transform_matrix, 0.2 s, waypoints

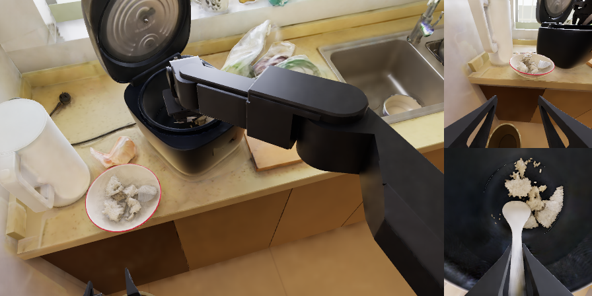R 619 14 160, 15 3 -99, 3 -100 -2, 16. L 307 253 89, 97 7 -24, 7 -100 0, 70. Camera 113 71 773, 54 -15 -83, -27 -96 0
right matrix: 0.989 0.034 0.145 0.619 0.030 -0.999 0.028 0.014 0.146 -0.023 -0.989 0.160; gripper: 0.016
left matrix: 0.241 0.070 0.968 0.307 0.014 -0.998 0.068 0.253 0.970 -0.003 -0.241 0.089; gripper: 0.070

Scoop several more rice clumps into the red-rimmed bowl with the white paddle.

right matrix: 0.989 0.042 0.144 0.620 0.039 -0.999 0.029 0.012 0.145 -0.023 -0.989 0.158; gripper: 0.000
left matrix: 0.241 0.070 0.968 0.307 0.014 -0.998 0.069 0.253 0.971 -0.003 -0.241 0.089
